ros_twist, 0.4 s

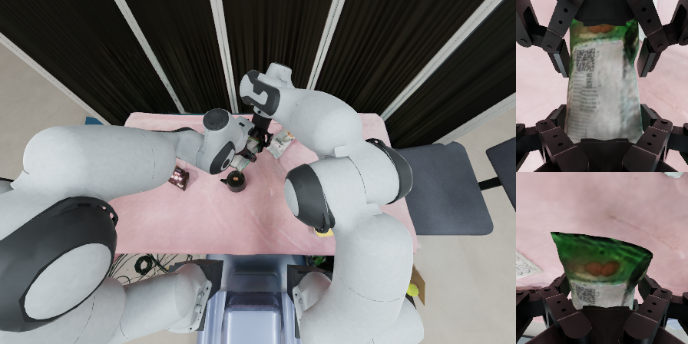R 558 33 124, -49 31 -82, -54 -84 1, 77. L 514 63 129, 20 -13 -97, -55 -84 0, 78. Camera 142 -28 851, 37 3 -93, 6 -100 -1

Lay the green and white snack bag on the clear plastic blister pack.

right_twist: {linear: {x: -0.001, y: 0.000, z: 0.000}, angular: {x: 0.00, y: -0.02, z: 0.00}}
right_gripper: {position: 0.085}
left_twist: {linear: {x: 0.002, y: 0.002, z: 0.003}, angular: {x: 0.01, y: 0.00, z: -0.01}}
left_gripper: {position: 0.078}
